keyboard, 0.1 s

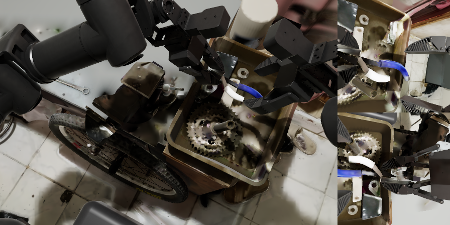R 194 576 245, -44 88 19, 40 0 92, 75. L 122 619 297, 64 74 -20, -30 0 -95, 27. Camera 1569, 1 95 31, 100 -1 0

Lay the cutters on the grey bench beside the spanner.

L> a7 f1 w2 x27
